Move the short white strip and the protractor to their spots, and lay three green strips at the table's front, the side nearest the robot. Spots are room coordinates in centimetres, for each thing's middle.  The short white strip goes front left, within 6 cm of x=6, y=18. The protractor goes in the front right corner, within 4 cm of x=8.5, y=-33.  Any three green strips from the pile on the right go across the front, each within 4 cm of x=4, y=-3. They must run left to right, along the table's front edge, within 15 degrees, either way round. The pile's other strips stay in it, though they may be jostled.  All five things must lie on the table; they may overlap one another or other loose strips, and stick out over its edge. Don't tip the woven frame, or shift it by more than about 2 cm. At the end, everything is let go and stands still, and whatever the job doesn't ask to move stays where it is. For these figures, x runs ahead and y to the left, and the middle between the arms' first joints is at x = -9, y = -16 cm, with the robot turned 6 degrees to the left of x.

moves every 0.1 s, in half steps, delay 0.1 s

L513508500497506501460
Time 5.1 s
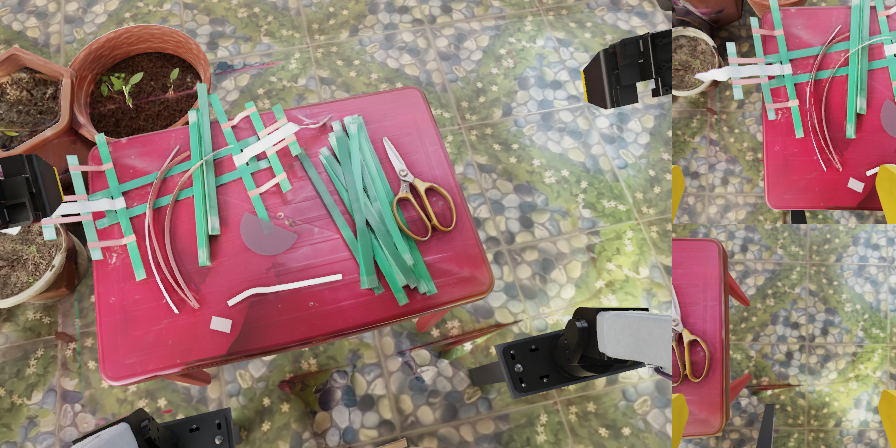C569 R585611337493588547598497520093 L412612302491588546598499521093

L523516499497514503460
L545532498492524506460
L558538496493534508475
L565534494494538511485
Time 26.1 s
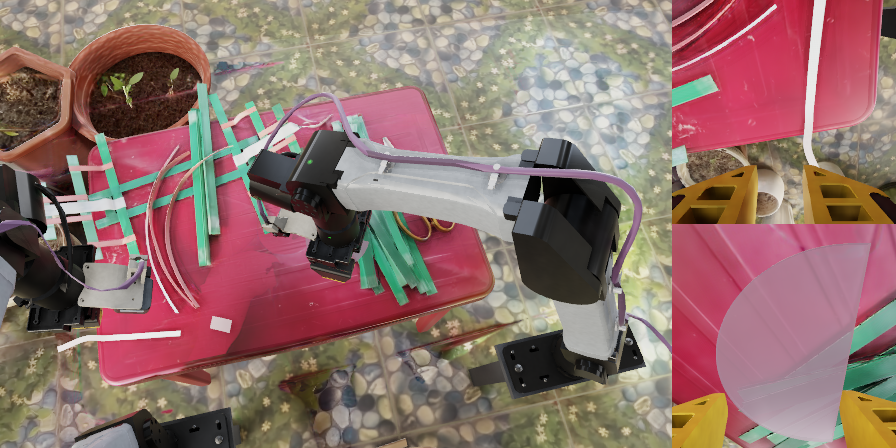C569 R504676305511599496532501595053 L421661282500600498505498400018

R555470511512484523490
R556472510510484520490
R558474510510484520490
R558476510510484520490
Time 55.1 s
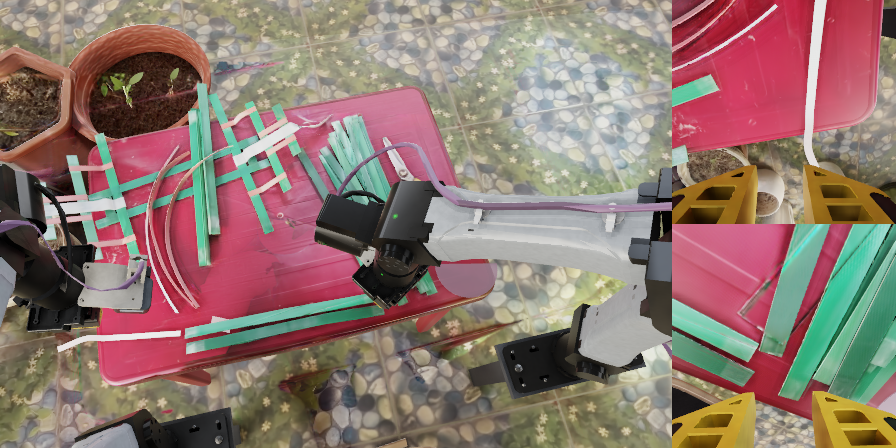C569 R520677293503600498575499566024 L421661282500600498505498400019

R529494528507538511500
R522500524508528509500
R520502523506524508500
R512496521508520509500
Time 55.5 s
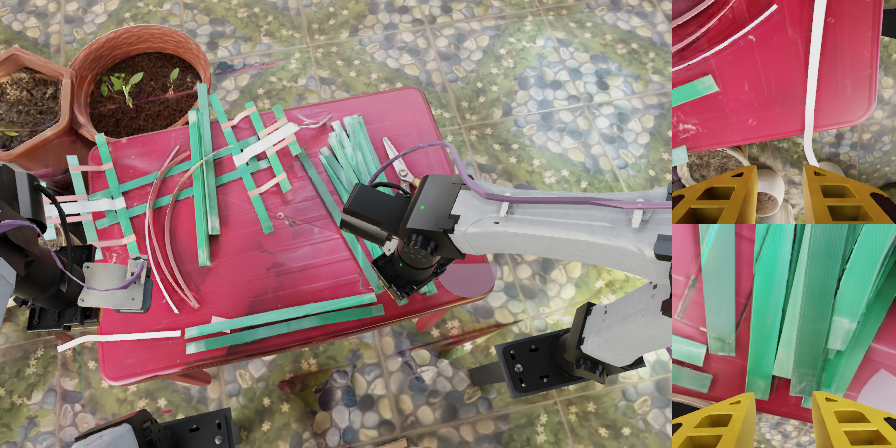C569 R526679295502600498584499554024 L421661282500600498505498400019

R505496518508516509500
R501496517507512511500
R501498517508512509500
R501498517506512508500
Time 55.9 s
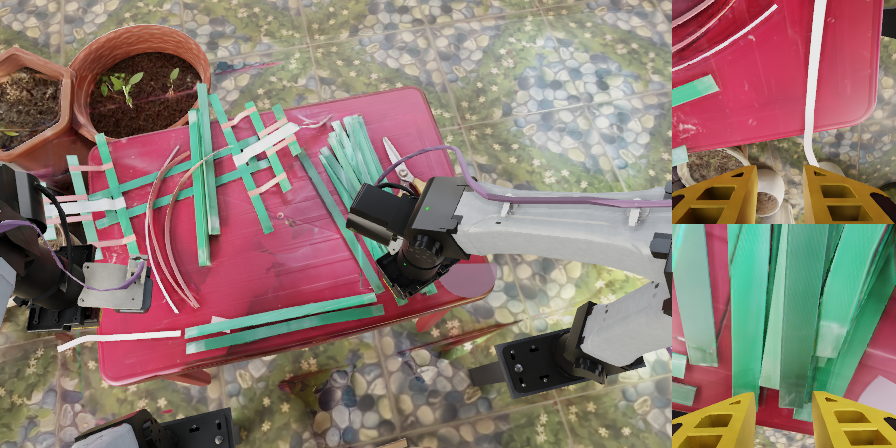C569 R528681296501600499586500551024 L421661282500600498505498400019

R500498515506510508500
R500500515506510506500
R502498513504510506500
R502494513504510506500
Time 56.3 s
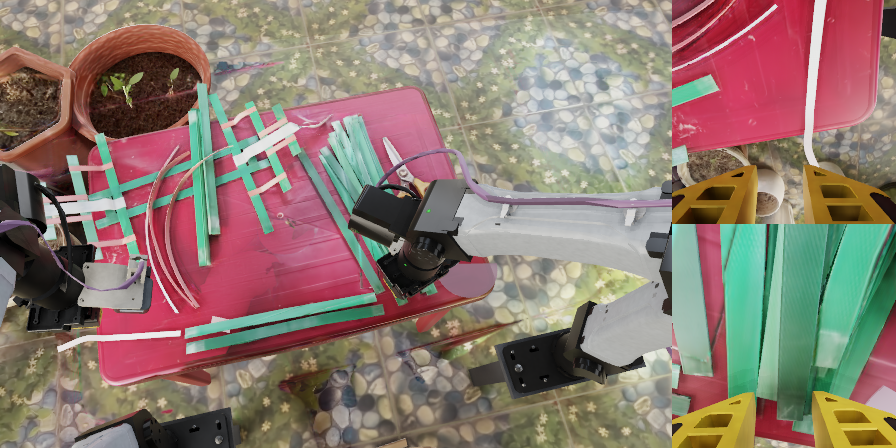C569 R527683296500600499586500551024 L421661282500600498505498400019

R502492513505510504500
R503492511503510503500
R505490512503510503500
R503490511503510503500
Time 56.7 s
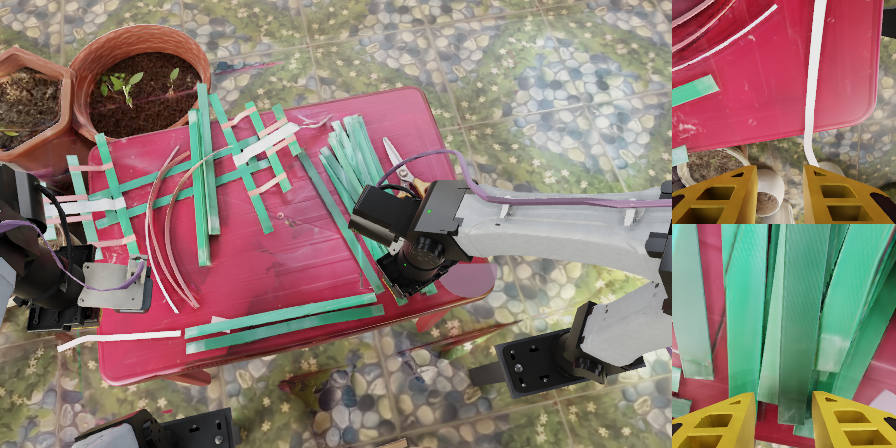C569 R527683297499600500586501551024 L421661282500600498505498400019

R503492509503508503500
R502492507503506503500
R501492504
R499494504
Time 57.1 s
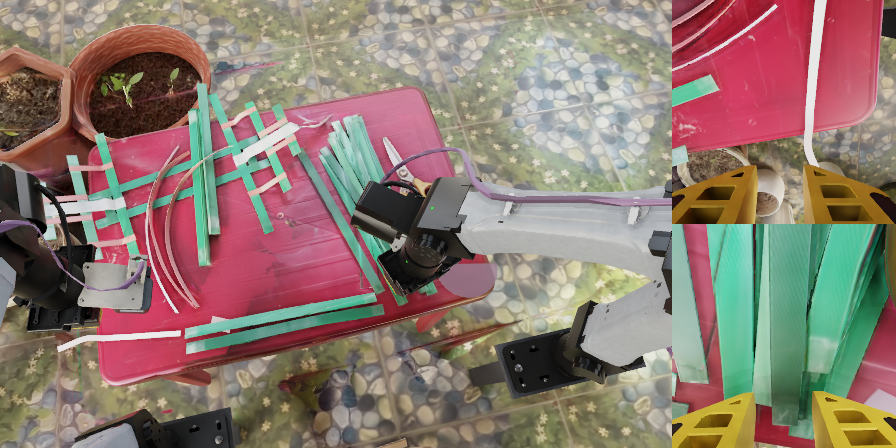C569 R528682298498600500588501548024 L421661282500600498505498400019

R499496502
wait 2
R502504501
R504506501499500496500
R504512499498500493500
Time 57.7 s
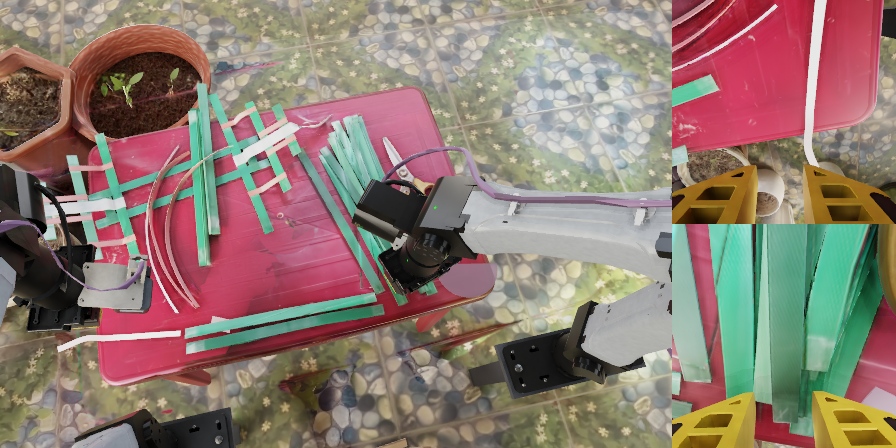C569 R528682298498600501588502547024 L421661282500600498505498400019

R507516498496500492500
R507516498496500492500
R507516498496500492500
R505516497496498492500
R505516497496498492500
R505514497498500493500
R504510499
R503504499
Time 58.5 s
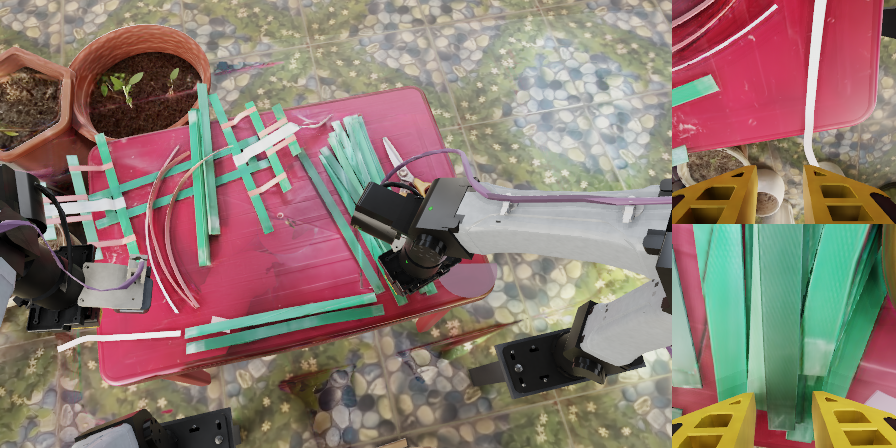C569 R528683298500600500588500547024 L421661282500600498505498400019

hold
R500502500499500497484
R500502500501500498484
R500500500500500500493
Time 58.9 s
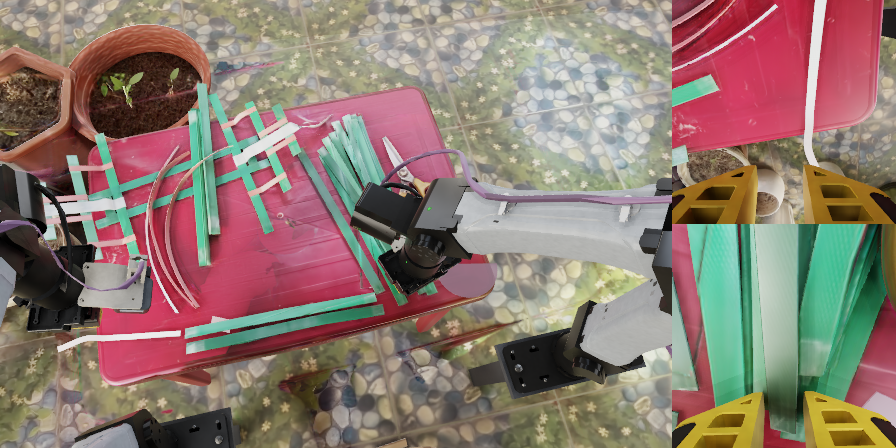C569 R529684298501600500588499547014 L421661282500600498505498400019

hold
hold
hold
R500500500500500500504
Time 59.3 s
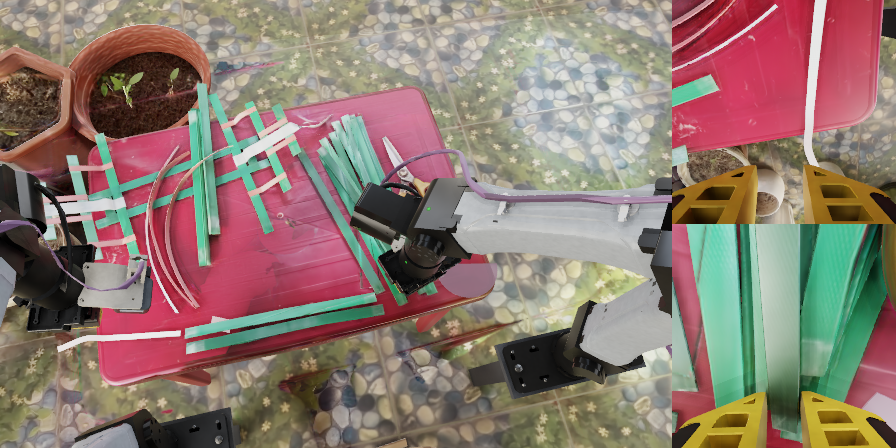C569 R529684298501600500588499547012 L421661282500600498505498400019

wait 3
R500474500
R500450500
R501424496
R505406491
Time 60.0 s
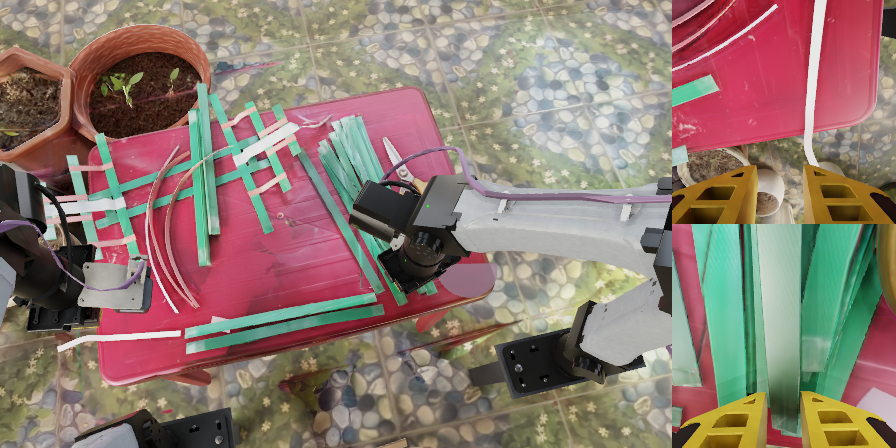C569 R528683298501600500588499547012 L421661282500600498505498400019

R510404476500492500500
R512410462499486497500
R489442461497470495500
R464470467497458497500
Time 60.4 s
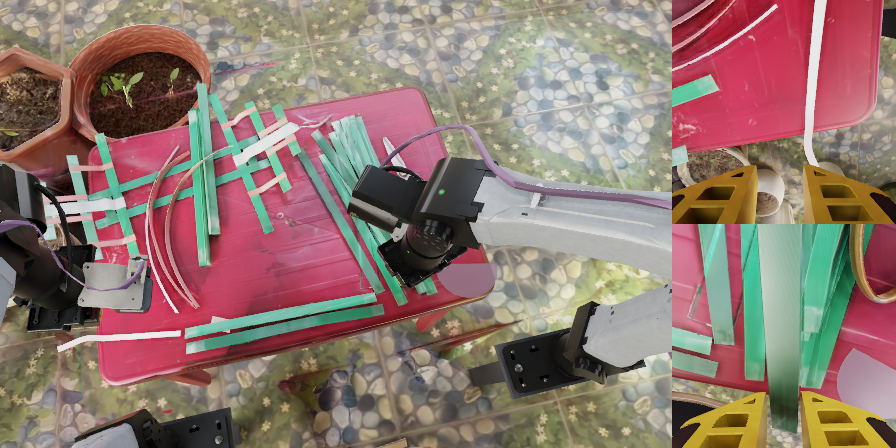C569 R527670296500600501587500549012 L421661282500600498505498400019

R469486479499438497500
R485498487497420495500
R501496492499406497500
R502490494498398499500
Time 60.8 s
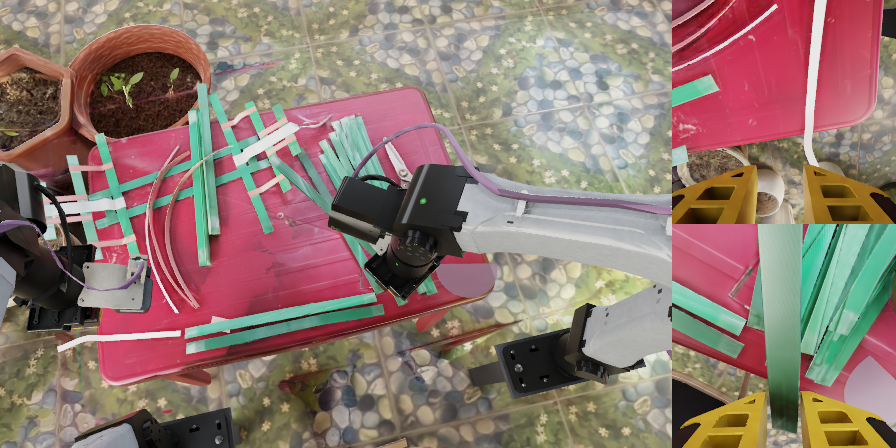C569 R522668294501600501571499570012 L421661282500600498505498400019

R502490494498394499500
R500490494500392500500
R475496492500404500500
R448502492498414499500
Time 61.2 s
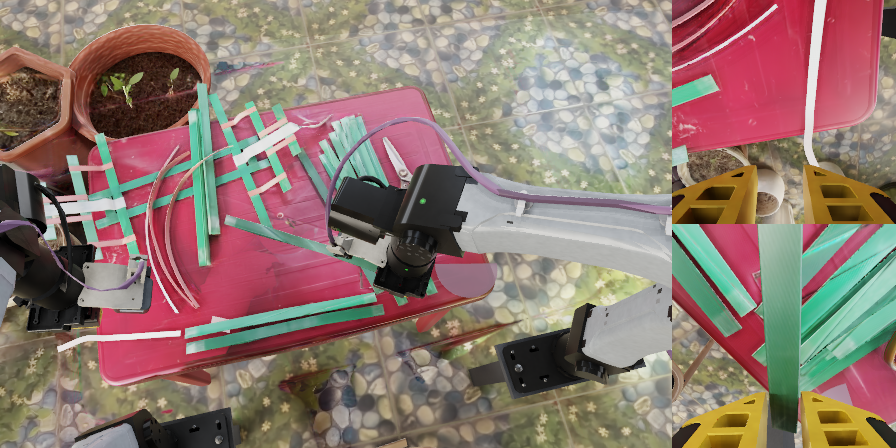C569 R522668293501600501533499595012 L421661282500600498505498400019

R428512489498424499500
R423518490498430499500
R444532490499442502500
R458536493498454506500
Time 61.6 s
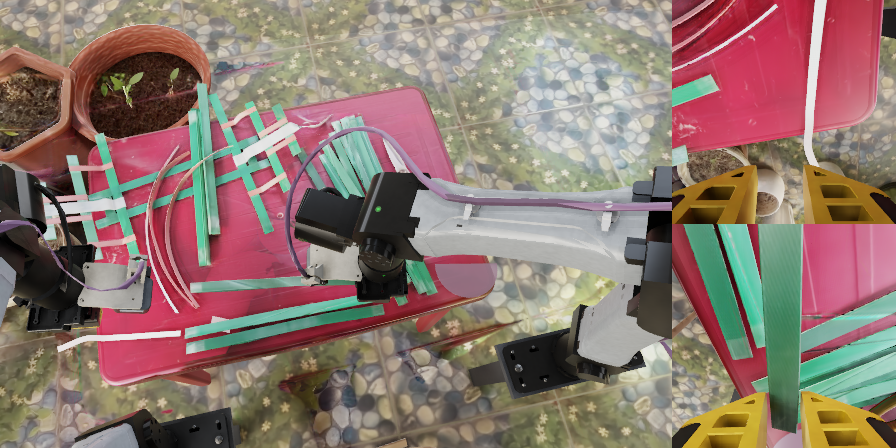C569 R513672292503600501499499600012 L421661282500600498505498400019

R470536495500464506500
R478536495500474506500
R487538494499482504500
R492534493499486504500
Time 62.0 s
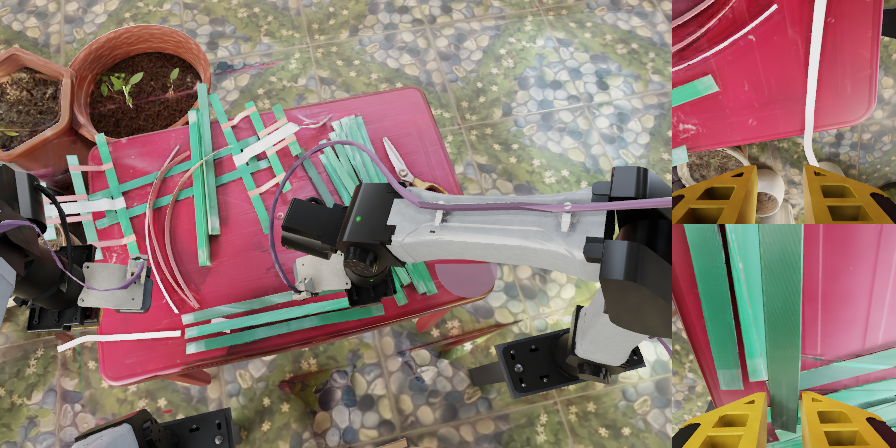C569 R509677293502600502485499599012 L421661282500600498505498400019

R492528493499488504500
R492524493499490504500
R492522493499492504500
R494524492497492503500
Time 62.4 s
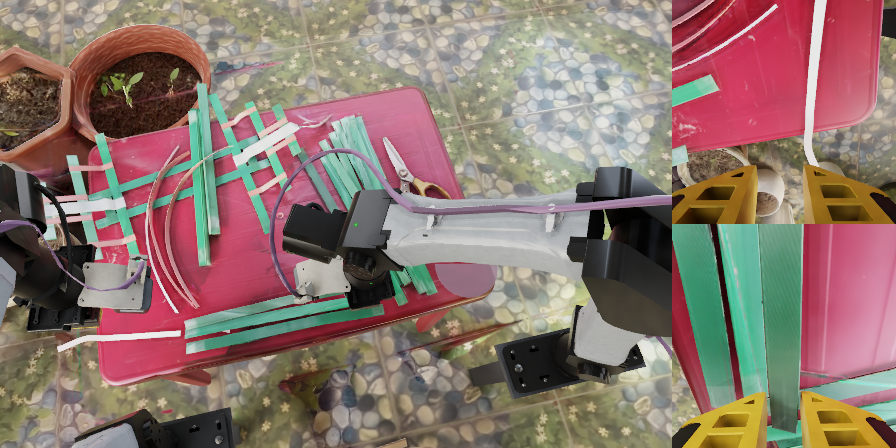C569 R509681293502600502484498599012 L421661282500600498505498400019

R495522490497492503500
R495520490497492503500
R495514490497492503500
R495510490497492503500
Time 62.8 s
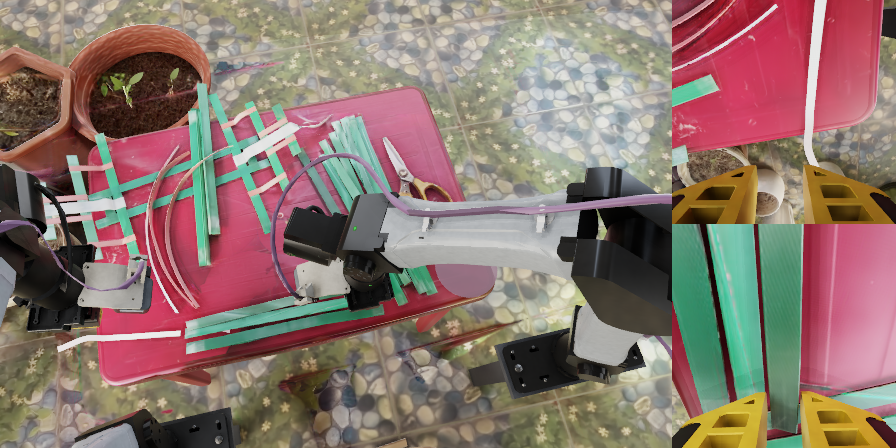C569 R509683293501600502484498599012 L421661282500600498505498400019

R497510491497492501514
R497508491497492501511
R499508489496492501507
R499504491497494501500
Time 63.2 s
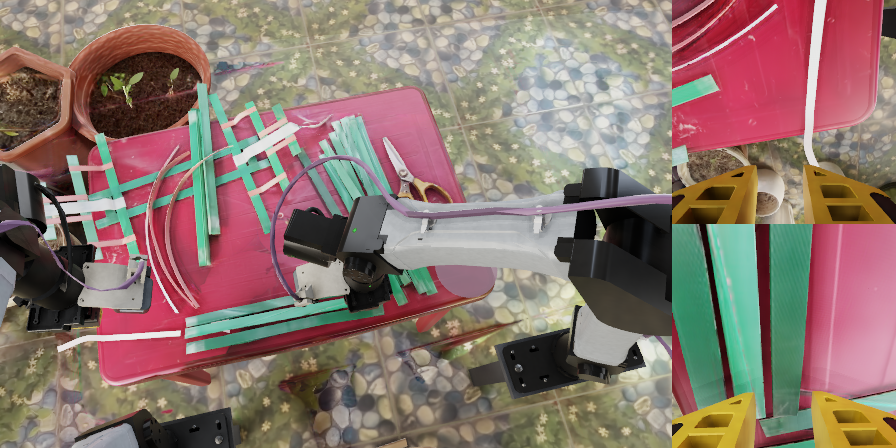C569 R508684292501600502482498598024 L421661282500600498505498400019

R499502496
R499500496
hold
hold
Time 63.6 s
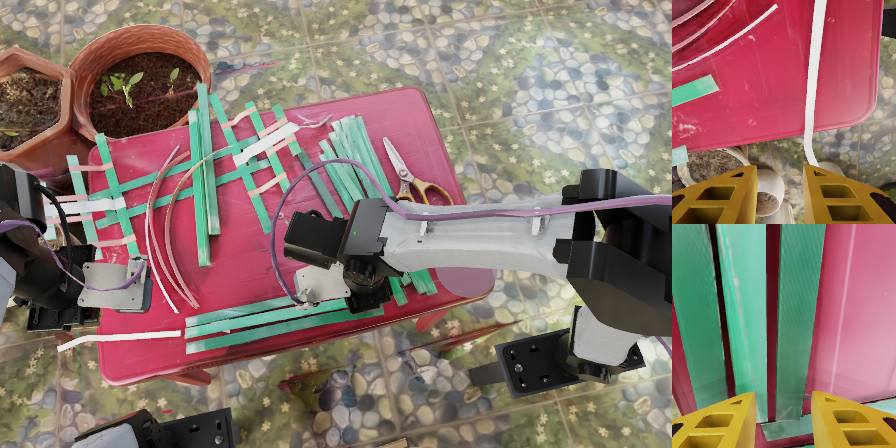C569 R509684292501600502480498598023 L421661282500600498505498400019

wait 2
R499480497
R499462497
R501436498
R501410498
R514394496
R530390491
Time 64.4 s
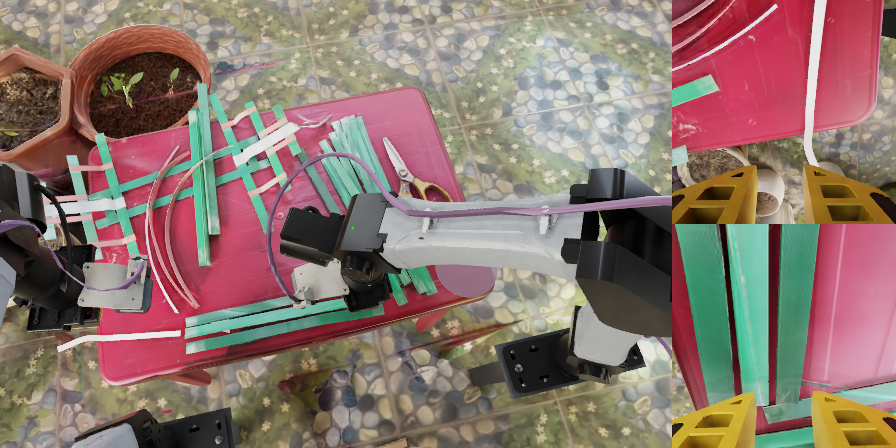C569 R508680292501600502479498598023 L421661282500600498505498400019

R550396487
R560402484
R546426488
R532448493
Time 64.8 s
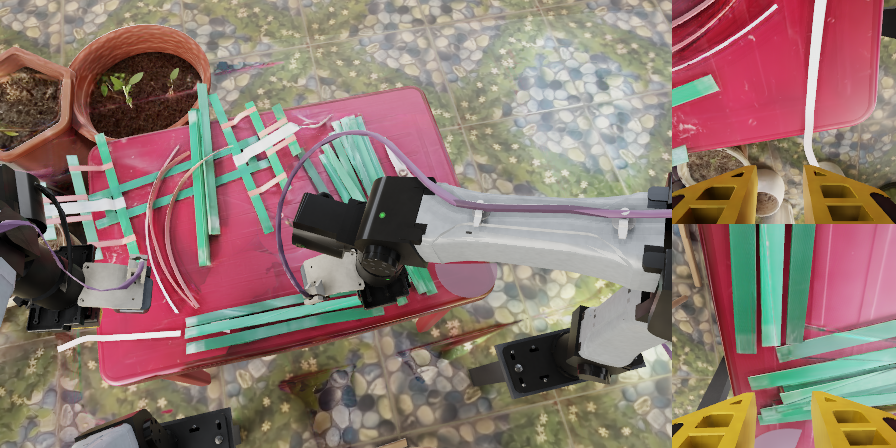C569 R513667291500600503479497598023 L421661282500600498505498400019

R518468497
R511474499
R506474500
R506474502
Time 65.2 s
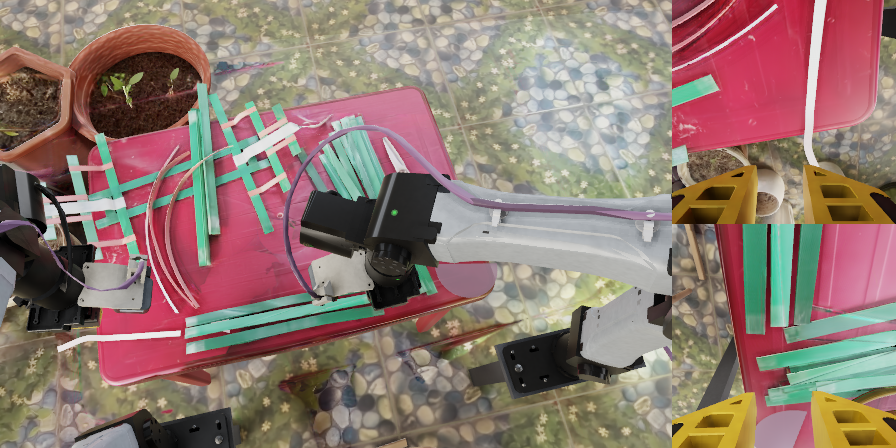C569 R515665290501600502479498598023 L421661282500600498505498400019

R504476501
R502480501
R502488501
hold
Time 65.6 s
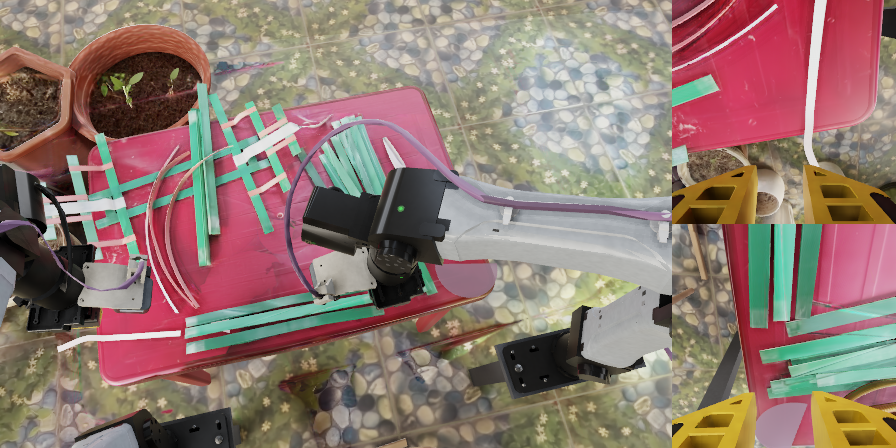C569 R516662289500600502479498598023 L421661282500600498505498400019

hold
hold
hold
hold
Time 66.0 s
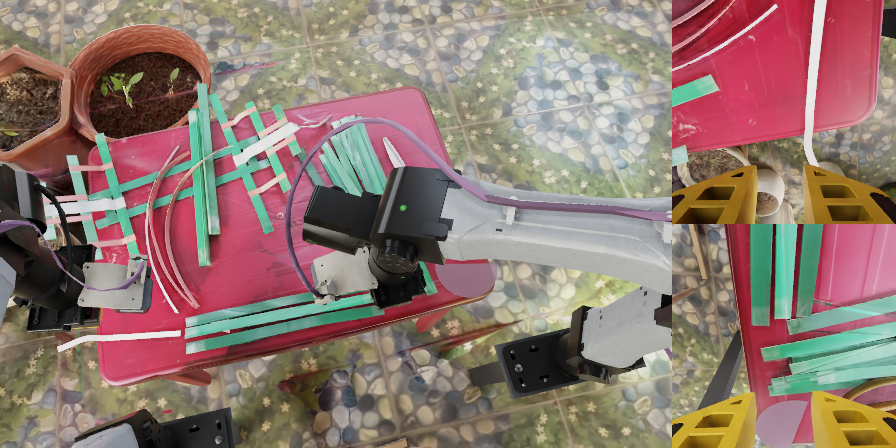C569 R516662289501600502479498598023 L421661282500600498505498400019

hold
hold
hold
hold
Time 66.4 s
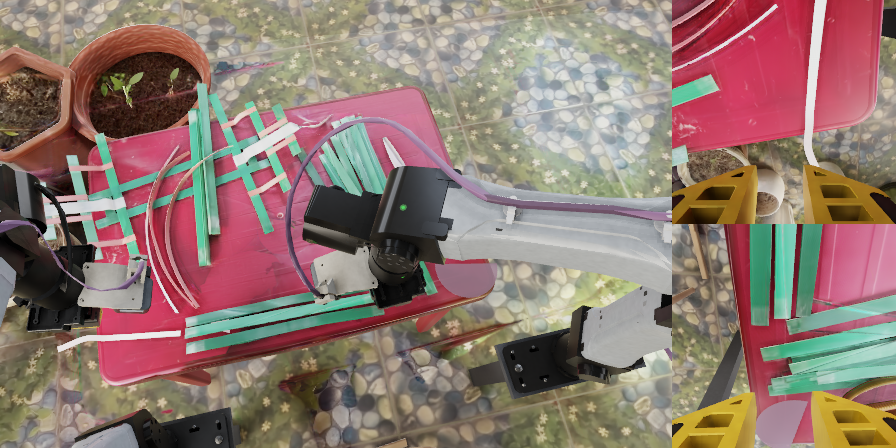C569 R516662289501600502479498598023 L421661282500600498505498400019

hold
hold
hold
hold
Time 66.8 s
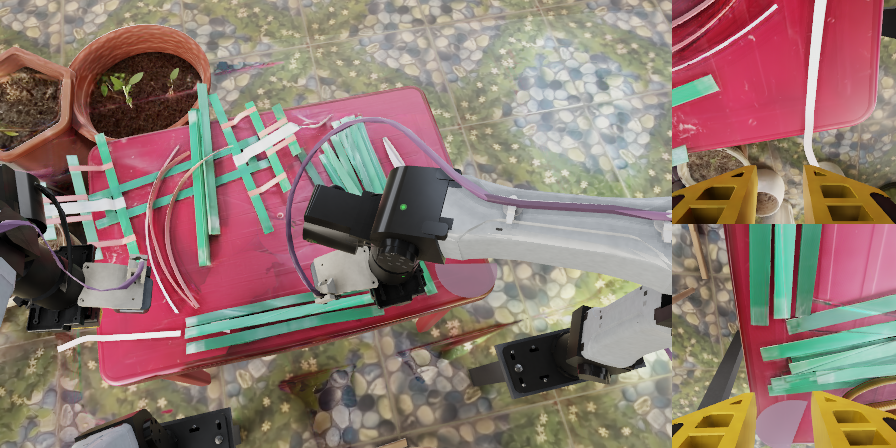C569 R516662289501600502479498598023 L421661282500600498505498400019

hold
hold
hold
hold
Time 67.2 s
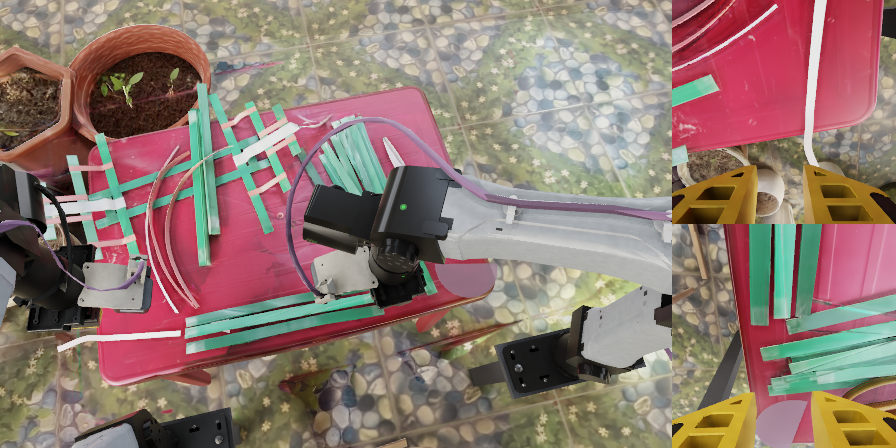C569 R516662289501600502479498598023 L421661282500600498505498400019

done
